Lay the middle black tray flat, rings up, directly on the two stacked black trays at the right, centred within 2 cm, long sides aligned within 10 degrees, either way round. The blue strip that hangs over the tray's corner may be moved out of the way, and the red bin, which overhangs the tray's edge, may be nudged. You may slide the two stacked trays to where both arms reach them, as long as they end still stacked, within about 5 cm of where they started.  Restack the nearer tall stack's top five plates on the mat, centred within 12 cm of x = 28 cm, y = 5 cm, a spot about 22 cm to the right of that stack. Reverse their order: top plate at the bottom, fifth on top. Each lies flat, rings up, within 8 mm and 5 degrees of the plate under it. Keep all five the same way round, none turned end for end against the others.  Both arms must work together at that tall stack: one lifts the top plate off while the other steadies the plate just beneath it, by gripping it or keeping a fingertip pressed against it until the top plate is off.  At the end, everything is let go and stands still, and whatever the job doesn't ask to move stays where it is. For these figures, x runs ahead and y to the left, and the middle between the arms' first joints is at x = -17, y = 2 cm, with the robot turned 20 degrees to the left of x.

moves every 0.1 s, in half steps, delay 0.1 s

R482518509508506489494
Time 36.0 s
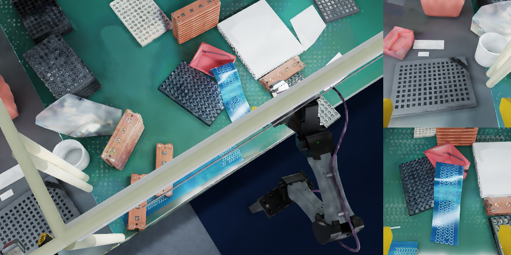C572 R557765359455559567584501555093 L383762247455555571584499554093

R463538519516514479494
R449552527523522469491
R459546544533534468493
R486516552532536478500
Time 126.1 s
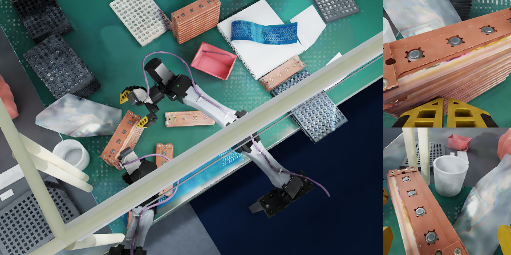C572 R442793354420531448443489581092 L440808321444543571579502561000

R501524478490496490500 L495496504
R502524479490496490500 L495496504
R502524479490496490500 L495496504
R502524479490496490500 L497494505
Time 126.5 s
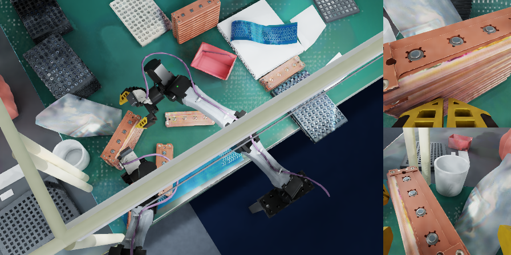C572 R442793354421531448442489581092 L439808321444543571579503561000

R501524480490496490500 L500494504
R502522483490496490500 L502492505
R503520490493498492500 L500492504
R503510499496500495500 L500492504
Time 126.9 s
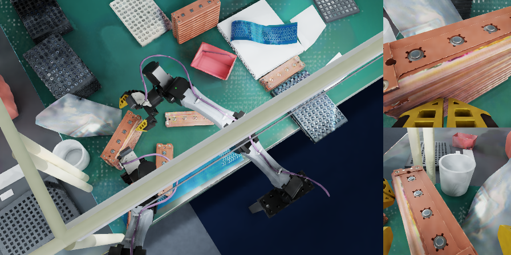C572 R442796351423531445440494580092 L439808322444543571579503561000

R501492503 L500494504
R501486503 L500494504
R500486504 L501494503
R500486504 L501494503
R500486504 L501494503
R499488502 L501494503
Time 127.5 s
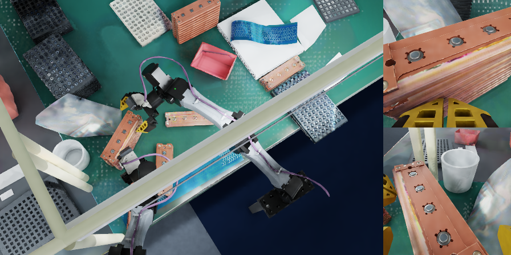C572 R442798351423532444440497580092 L439808322444543571579503561000

R499490502 L501494503
R499492502 L501496503
R499492502 L501496503
R500494500 L501496503
L501496503
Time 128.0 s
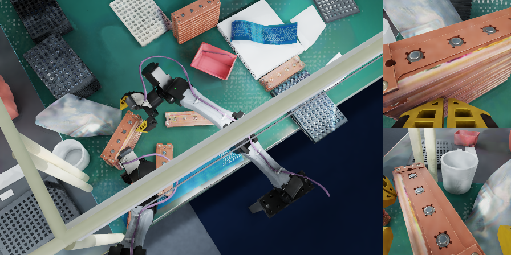C572 R442797351423532444440496580092 L439808322444543571579503561000

L499496502
L499496502
L499496502
L499496502
L499496502
L499496502
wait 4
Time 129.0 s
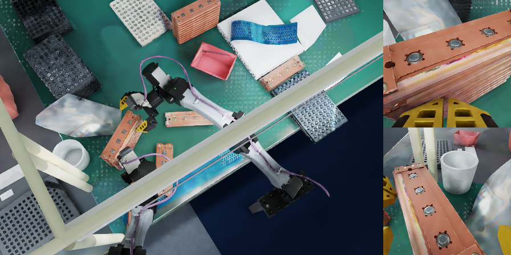C572 R442797351423532444440496580092 L439808322444543571579502561000

R498508499498500499500
R496514498
R496518500496502500500
R497516501
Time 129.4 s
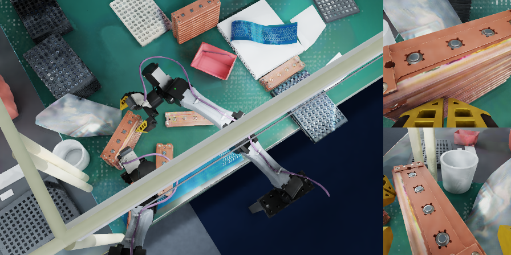C572 R442798351423532444440497580092 L439808322444542571579502561000

R497512501496500498500
R496496503
R495496502
R497510501498500499500
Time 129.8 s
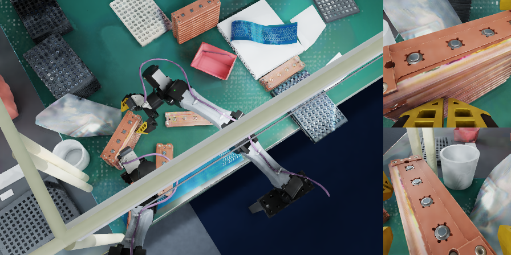C572 R442801351423532444441500581092 L439808322444542571579502561000

R497514501
R497514501
R497514501
R497514501
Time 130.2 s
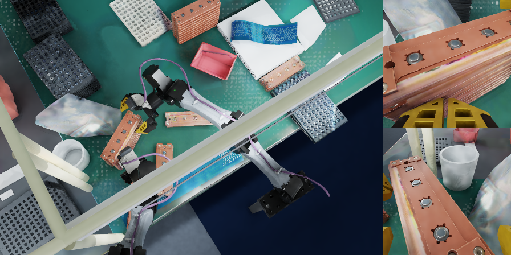C572 R442801351423531444441499581092 L439808322444542571579502561000

R498514499
R498514499
R498514499
R497514501
R498514499
R497514501
R498514499
R499514502
R499508502
R500504500
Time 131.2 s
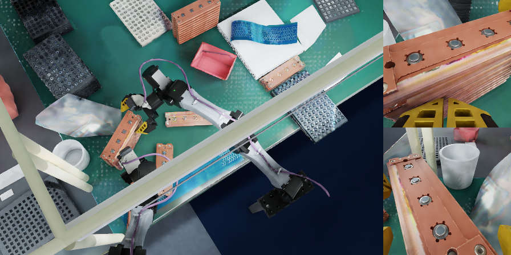C572 R442803351423532444441501581092 L439808322444542571579502561000

hold
R500492500
R500492500
R500492500
R500492500
R500492500
R500492500
R500494500
R500494500502500501474 L498500499
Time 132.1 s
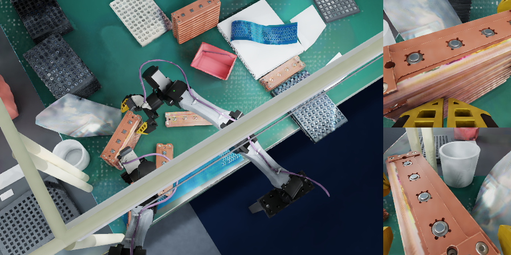C572 R442804351424532444441501581092 L439808322444542571579502561000

R500494500502500501474 L497498501
R500494500502500501461 L497498501
R500496500500500500469 L497500501
R500496500500500500470
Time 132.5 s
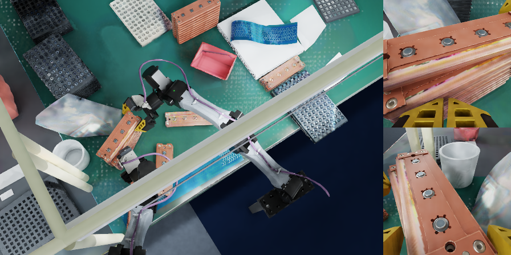C572 R442803351424531444441501581072 L439807322444542571579502561000

R500496500500500500470
R501482498501500503490
R501466498504500505490 L498504499
R504440497507500508490 L498504499
R506414494510500515490 L498504499
R528398499512506516490 L498504499
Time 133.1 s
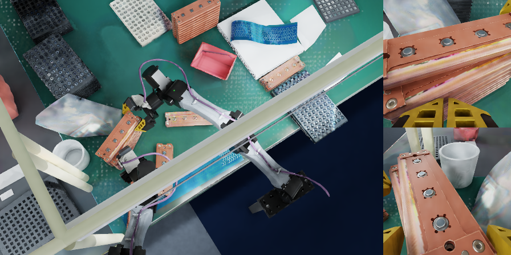C572 R442803351423532444441501581071 L438807323444542571579502561000

R550380504513514518490 L498504499
R549382506514514521490 L498504499
R555394520516520522490 L499504497
R565424539512528520490 L501506498
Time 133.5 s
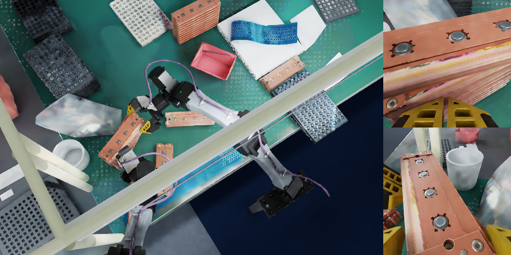C572 R448795348422532447444500583070 L438807323444542571579502561000

R585458545506534510490 L501506498
R561464544508528511490 L501504498
R557454542511530513490 L501504498
R563450535512530516490 L501504498
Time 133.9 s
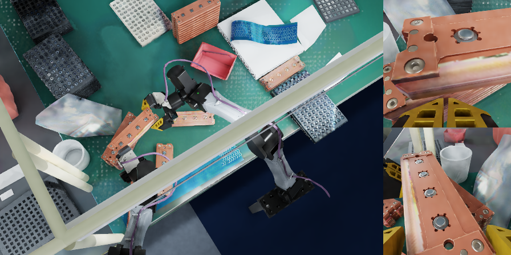C572 R460794353415532458456500590070 L438807323444542571579502561000

R582450532510534512490 L501504498
R562444533511528513490 L501504498
R561444539513530514490 L501504498
R567452536511530513490 L501504498
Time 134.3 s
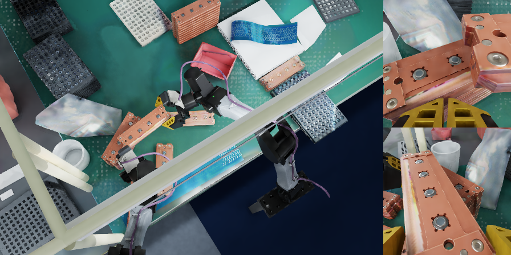C572 R470793355411532468467502594070 L438807323444542571579502561000

R584466533509534509490 L499504497
R564462534510528510490 L499504497
R564460536512530511490 L510508494
R570462535512532511490 L519512490
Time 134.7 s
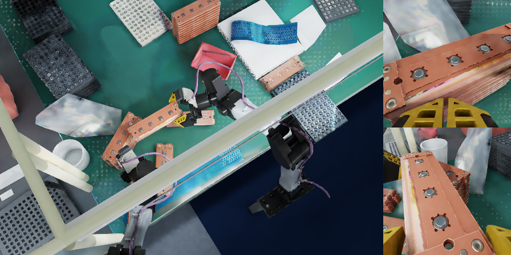C572 R481793358408533479479503598070 L438807323444542572579502561000

R587468532510536507490 L528516485
R567464531511528508490 L525516484
R562474533513528509490 L516520488
R564492529511528508490 L500522491
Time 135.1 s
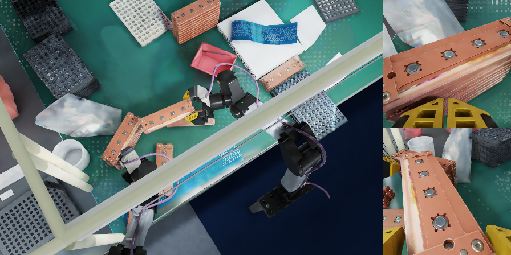C572 R492792362406533491492504600070 L440808323445543572580502559000

R577510530510532507490 L490526493502494501500
R572524531511530506490 L495524493502494501500
R558528531514526507490 L495516493
R545530526518522509490 L497506494504494502500
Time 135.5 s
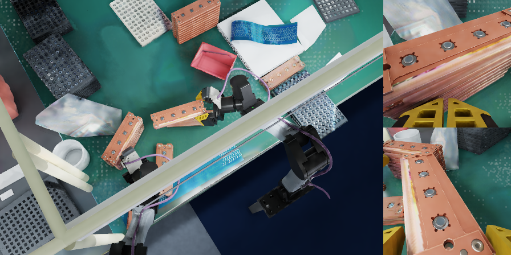C572 R502800364406535501504508600070 L441810322446543572581503559000

R539538525518520509490 L497504494504494502500
R535548528518518509490 L497506494
R532554529516518508490 L498506492
R529558527512516507490 L498506492
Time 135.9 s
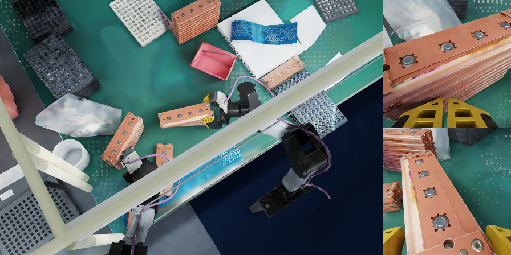C572 R508809365406535508511506599070 L440810322445543572580503559000

R525548522512514507490 L498504495
R519532524516512508490
R517522520517512507490
R516512517515512506490
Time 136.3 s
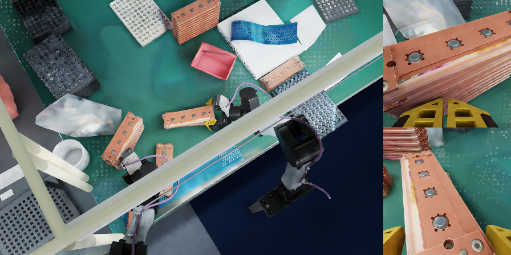C572 R511820366407535511514507599070 L439811322443542571579503562000

R512508516513510505490
R512508516511510506490
R513512514509508505490
R512516511509508505490
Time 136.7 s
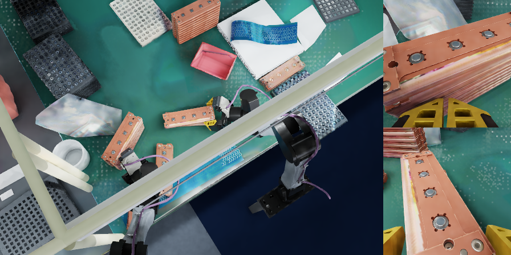C572 R511822367407534513515505599070 L439811322443542571578503562000

R513514509510508503490
R512514507510508503490
R512508507510508503490
R511502508510508503490
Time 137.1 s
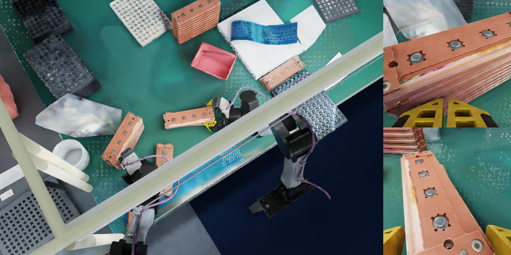C572 R511825367407533513515505599070 L439811322443542571578503562000

R511498508509508505490
R511496508509508505490
R512498507507508504490
R513500505506508501490
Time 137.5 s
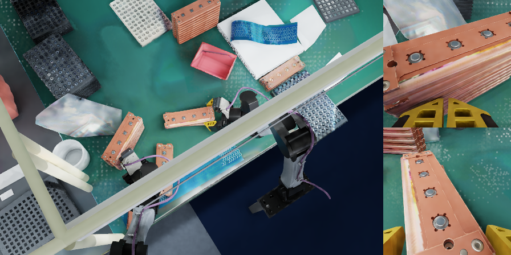C572 R511825367406533514516504599070 L439811322443542571578503562000

R510498507506506501490
R506494510508506502490
R502490508507504504490
R500494504
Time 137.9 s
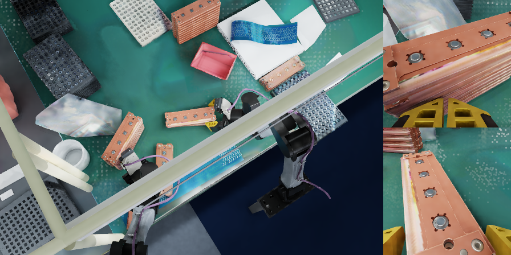C572 R512826368407532517518502598070 L439811322443542571578503562000

hold
hold
hold
hold
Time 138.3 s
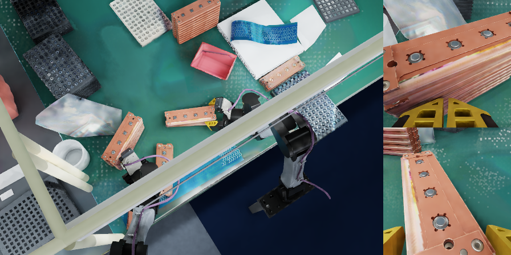C572 R512825368407531518519501598070 L439811322443542571578503562000

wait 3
R499506497500502500490
R497512496502506501490
R496516495504510502490
R494516494505512503490
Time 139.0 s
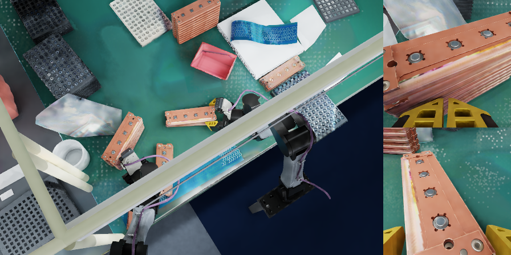C572 R513826368407531520521501598070 L439811322443542571578503562000

R490506497506510506490
R489494499508506506490
R491492500507504504490
R493490501505502503490
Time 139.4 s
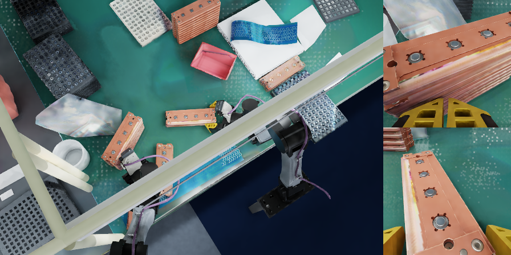C572 R513829368408530525527501596070 L439811322443542571578503562000

R492490498
R491492495
R491494495
R493494496
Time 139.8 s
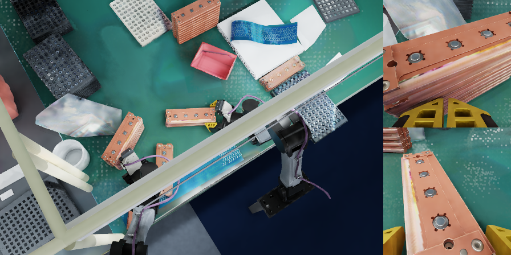C572 R513829368408530526527500596070 L439811322443542571578503562000

R496496498
hold
hold
hold
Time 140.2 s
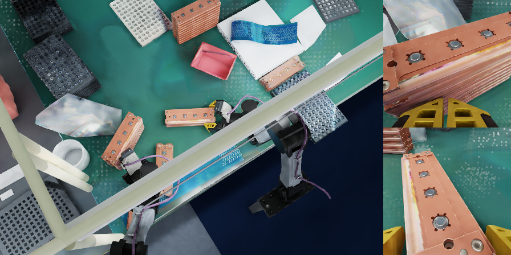C572 R512828368408529526527499596070 L439811322443542571578503562000

R500506500
R500514500
R501520498
R501522498
R500512500500498500524
R500508500498498499524
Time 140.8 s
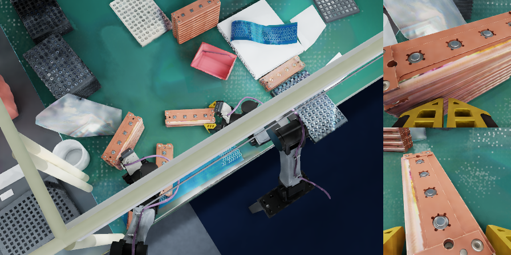C572 R512830368408528526527499596071 L439811322443542571578503562000

R501508498498498499520
R502516496495498497500
R503518495493498496500
R503520495491498495500
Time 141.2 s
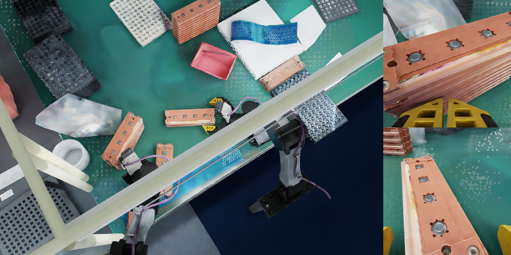C572 R512828368407526527527496596092 L439811322443542571578503562000

R501490494491498495500
R501460494491498495500
R500452496495498497500
R487424495498494499500
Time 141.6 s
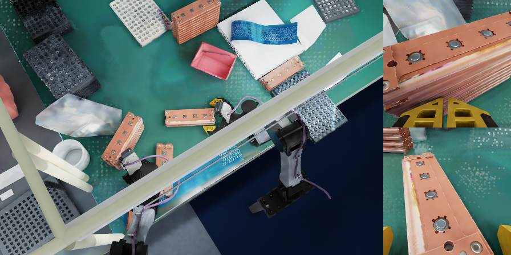C572 R512825368408528526527498596092 L439811322443542571578503562000

R475426491497490496500
R467422489496488495500
R457414486497484496500
R457418484496482495500
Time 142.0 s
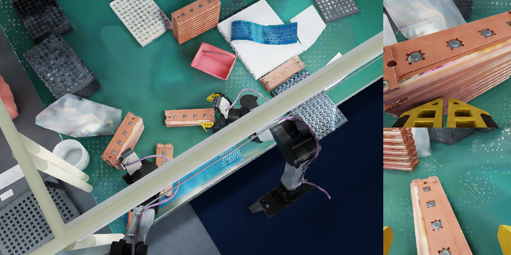C572 R507814368406527522523498597092 L439811322443542571578503562000

R453422482496480495500
R466444482497486494500
R461446479498482495500
R452444479498478495500
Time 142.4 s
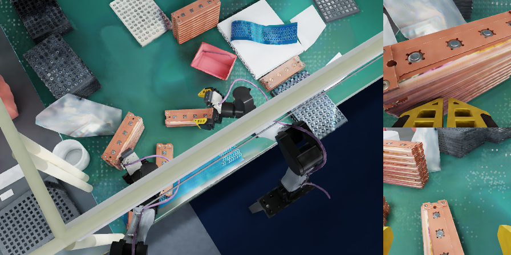C572 R501805367405528516516499599092 L439811322443542571578503562000

R440428482502474496500
R454440485504478497500
R450462483502474496500
R441482480499470493500
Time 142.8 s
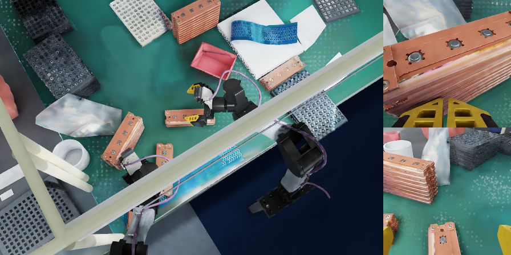C572 R492795366404528507506497600092 L439811322443542571578503562000

R424482480501466494500
R416492478501462494500
R418500479501460494500
R427506484501462494500
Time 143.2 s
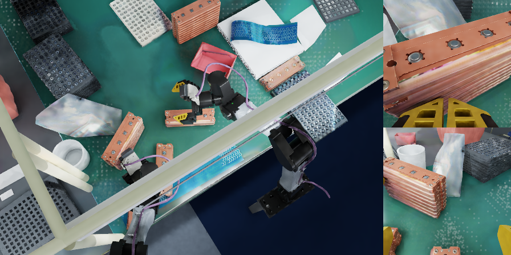C572 R479792365404528493491495599092 L439811322443542571578503562000

R426508481501460494500
R426506477501458494500
R431506477501460494500
R432512471501458494500
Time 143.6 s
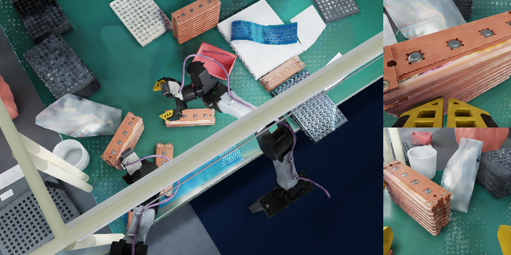C572 R465791365407529477473491596092 L439811322443542571578503562000

R431516468499458493500
R435518468498460492500
R450530453493464487500
R466536444490470485500
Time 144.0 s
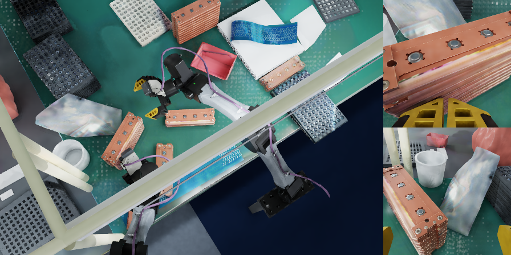C572 R451791364412529462457486589092 L439811322443542571578503562000

R476540442488474484500
R486534450489478487500
R491530457490484490500 L497500501
R500526462490488490500 L495500502
